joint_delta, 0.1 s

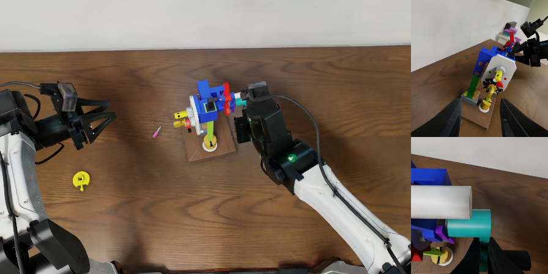R joints 30 85 64 -16 15 10, 404 -72 235, 80 16 -58, 21 -98 2, 7. L joints 25 98 87 -69 79 64, 368 246 314, 47 -86 -19, -83 -50 25, 35. Camera 50 42 932, 38 -1 -93, -3 -100 0

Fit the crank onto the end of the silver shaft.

R500501501499499499493 L500500500500500500501
